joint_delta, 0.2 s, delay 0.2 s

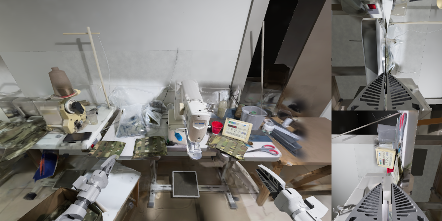R joints -73 -5 47 -86 84 -58 30, 453 -420 79, 98 20 -1, -1 0 -100, 22. L joints 54 53 42 -74 -144 -2 -47, 572 334 23, 98 -21 0, 0 0 100, 2. Base. Camera 41 23 646, 86 1 -50, 1 -100 -1

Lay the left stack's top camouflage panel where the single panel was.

R500500500500500500500501 L492490506519504507494498 B500500500
